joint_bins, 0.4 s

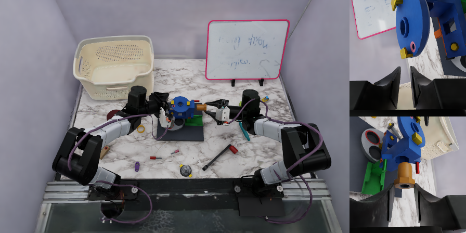R joints 12 86 33 27 -62 -72, 325 -103 140, 25 95 -21, 68 -1 73, 36. L joints -26 84 41 18 31 91, 366 76 166, 49 -79 -37, -37 20 -91, 20. Camera -168 55 940, 49 -1 -87, -1 -100 1

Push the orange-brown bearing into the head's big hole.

129 129 127 133 129 131 0 123 130 129 128 134 132 54
